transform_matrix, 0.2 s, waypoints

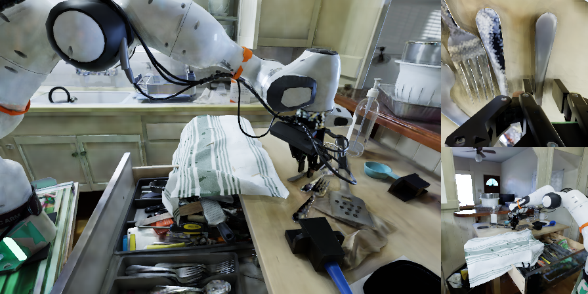R 766 -206 14, 17 3 -98, -11 99 1, 30. Camera 271 -583 370, 41 79 -45, 89 -44 4
matrix: -0.979 -0.106 0.175 0.766 -0.101 0.994 0.032 -0.206 -0.177 0.014 -0.984 0.014; gripper: 0.030

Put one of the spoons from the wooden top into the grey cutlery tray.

matrix: -0.979 -0.106 0.176 0.767 -0.102 0.994 0.032 -0.206 -0.178 0.013 -0.984 0.014; gripper: 0.029
